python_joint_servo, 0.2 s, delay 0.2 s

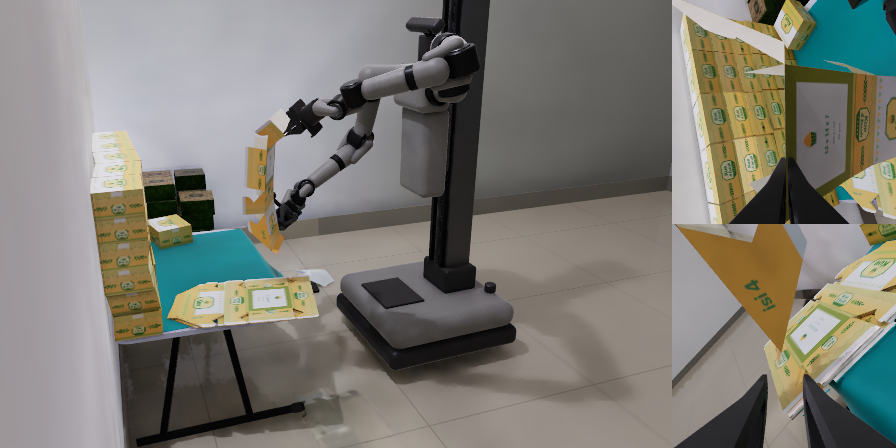R joints 3 33 -20 -84 50 7 -52, 501 -76 137, 46 88 -6, 65 -39 -66, 23. L joints -77 65 -77 -113 3 -7 -20, 517 64 467, 50 -64 -58, -55 28 -79, 1. Torso joints 345. Base. Camera 1041 1727 824, -35 -87 -34, -93 38 0
right.servo_j([0.056, 0.574, -0.350, -1.468, 0.869, 0.130, -0.914])
right.gripper.move(0.023)
left.servo_j([-1.345, 1.131, -1.340, -1.974, 0.051, -0.121, -0.353])
left.gripper.move(0.001)
torso.move(0.345)
base.move(0.000, 0.000, 0.000)

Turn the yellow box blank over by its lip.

right.servo_j([0.039, 0.513, -0.350, -1.385, 0.912, 0.195, -0.957])
right.gripper.move(0.024)
left.gripper.move(0.000)
